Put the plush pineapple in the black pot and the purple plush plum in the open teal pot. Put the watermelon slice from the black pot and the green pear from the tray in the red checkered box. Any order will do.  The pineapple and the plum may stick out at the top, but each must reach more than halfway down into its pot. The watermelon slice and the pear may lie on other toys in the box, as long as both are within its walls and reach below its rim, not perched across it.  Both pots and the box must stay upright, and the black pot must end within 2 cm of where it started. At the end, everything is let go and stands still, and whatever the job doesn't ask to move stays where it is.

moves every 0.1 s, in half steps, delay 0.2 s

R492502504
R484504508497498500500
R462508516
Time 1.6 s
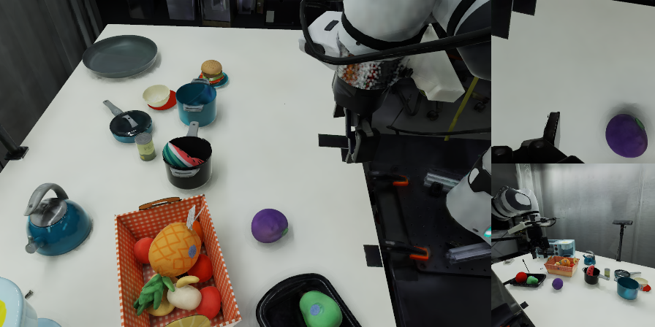C547 R543603359508597524511523403088e650500362

R445510525494496501500
R407518544492492501500
R374522561488490499500
R347530573486488499500
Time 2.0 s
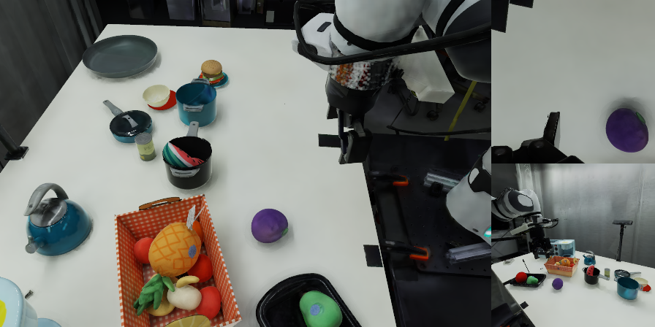C547 R539604361506597522512521403088e646500362

R327536579484486498500
R319540580486486499500
R316542580486486499500
R316540577486484499500
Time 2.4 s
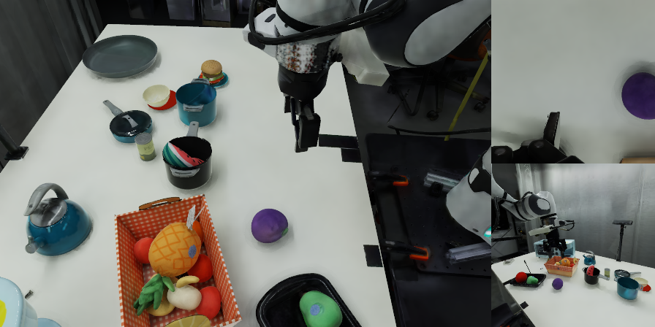C547 R520608370503599515516514402088e629499365

R314540576486484499500
R316538570483486499500
R319538567482486501500
R347532556484488501500
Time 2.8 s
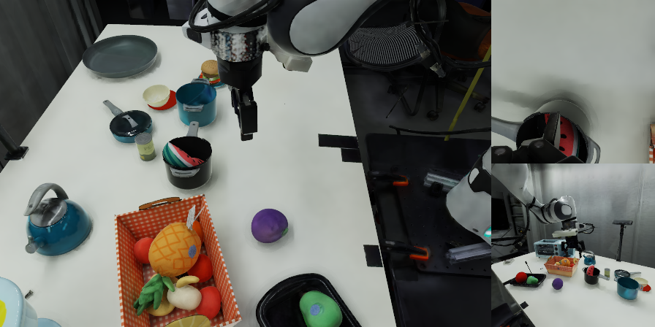C547 R496613382502600509523509403088e606502370

R377526544487490500500
R414516529491492498500
R438506518492494497500
R463498509494494498500
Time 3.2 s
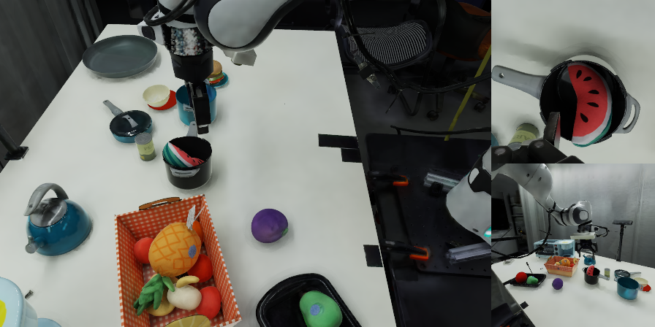C547 R475619390499600503527503404088e588511375

R478494506494496498500
R489492504495496496500
R496492502495498496500
R496494502
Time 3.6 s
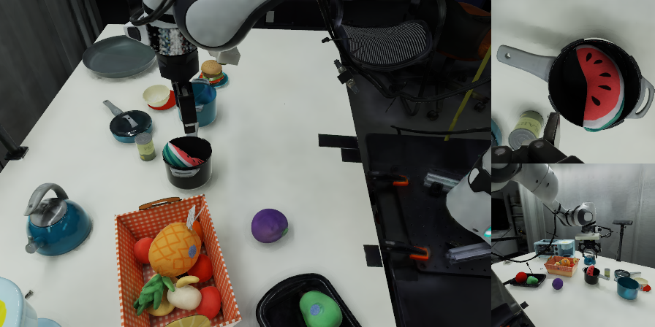C547 R470620392499600502529502404088e583514376

R497494500
R496496502
hold
hold
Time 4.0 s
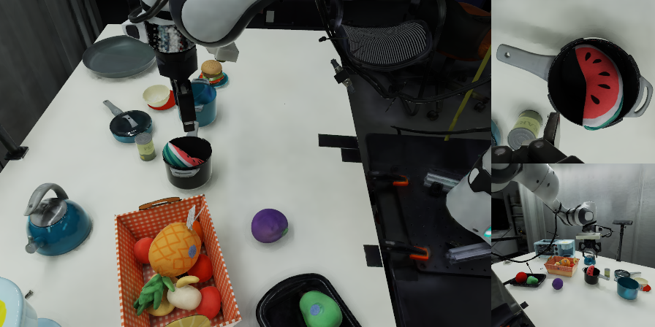C547 R469619392500600500529500404088e583515377

hold
hold
hold
hold
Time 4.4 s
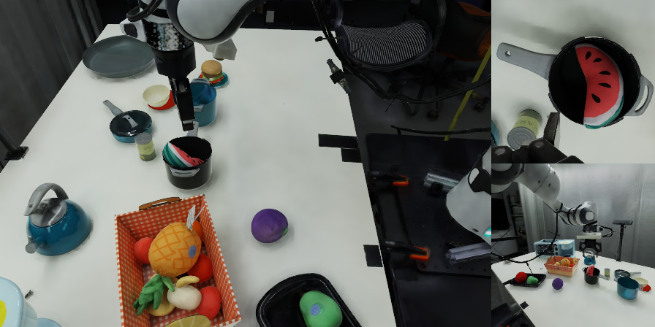C547 R469619392500600500529500404088e582515377

hold
R494518495500496500480
R487538490500492500480
R475570486500486500483
R459596484502480501493
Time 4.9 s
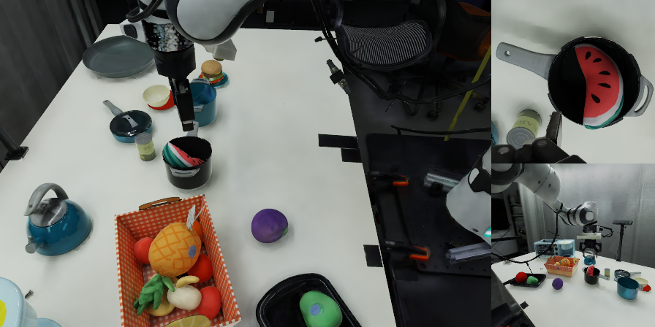C547 R469620392501600499530499405080e581516377

R459596488502482504500
R462584493505486504500
R472566501505490504500
R478552503505494504500
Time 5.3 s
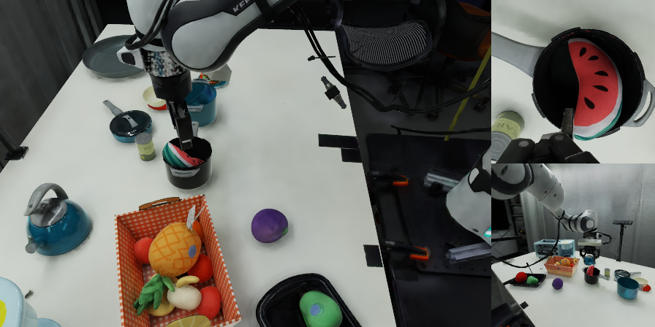C547 R466632389502600498537497407068e576521378

R484544505506496505500
R486542505506496505500
R489530504506498505500
R489518504506498505500
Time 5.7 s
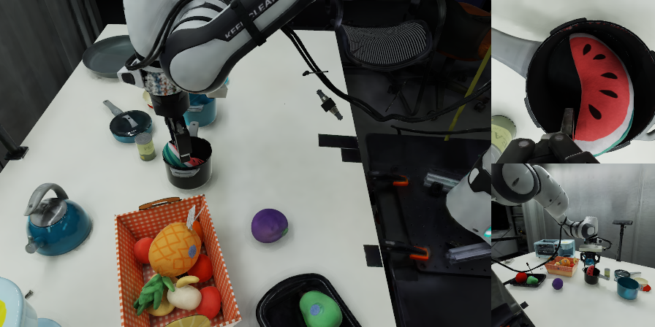C547 R465640389502600497539497408068e572525379

R491508505506498505500
R492502504506498505500
R492502504506498505460
R492502504506498505460
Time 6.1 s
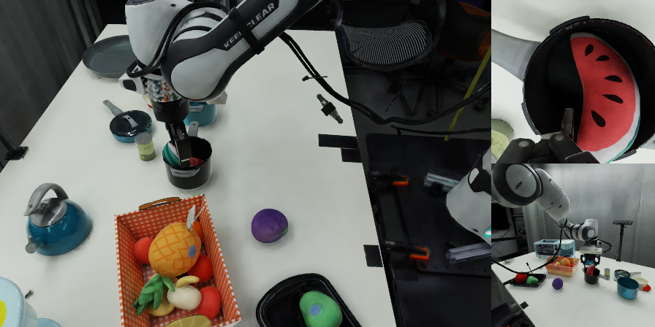C547 R464643389502600497539497408068e571526379

R496502502505498504460
R500504500504500501460
R503504500503502500460
R504504501501502498461
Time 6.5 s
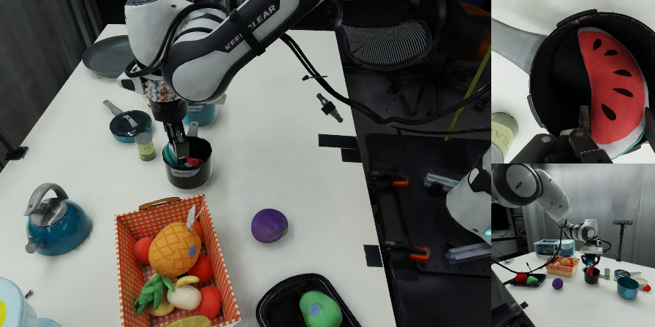C547 R463643389500600499541499409042e570526379

R504502501500502500461
R503502502500502500461
hold
hold
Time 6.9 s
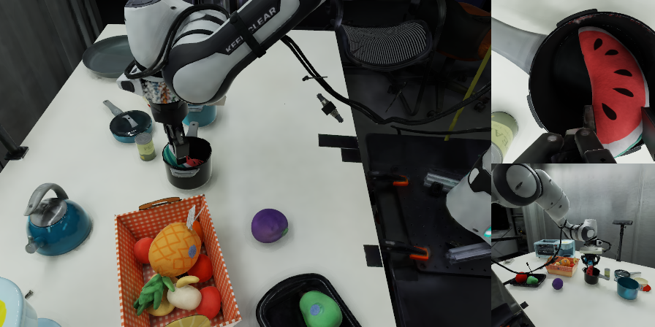C547 R463643389500600500541500409039e570526379

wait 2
R502482501
R498466503
R493430499
R488398499
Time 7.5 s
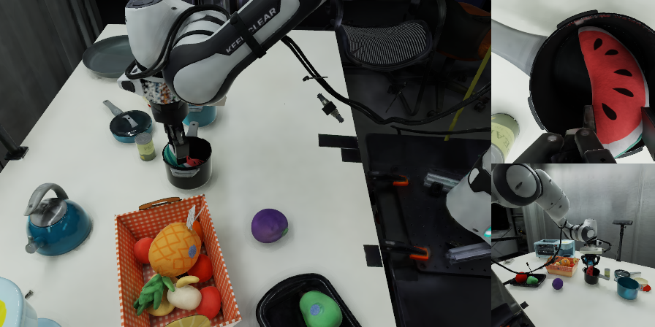C547 R463643389500600500541500409039e571526379

R484356495
R479328491
R479324466499502494490
R480332441497504490490
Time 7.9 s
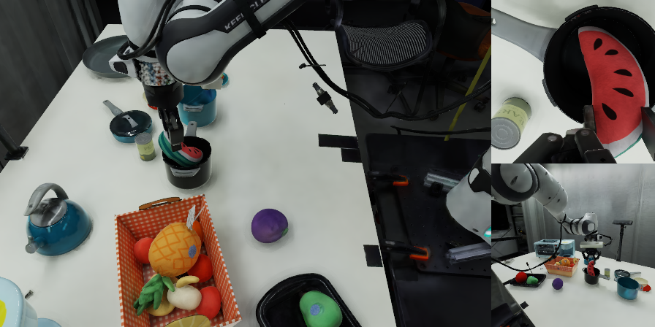C547 R461631390499600501540501409039e573523378

R488380392501506483490
R493424355501508476490
R495466334504510472490
R491490329506512469490
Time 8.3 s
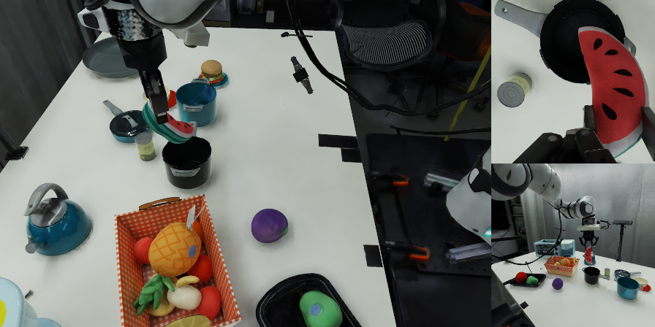C547 R459608381504600502538500408039e575521374

R486508335508514471490
R484516338508514473490
R480524340505514484490
R479530342502514494490
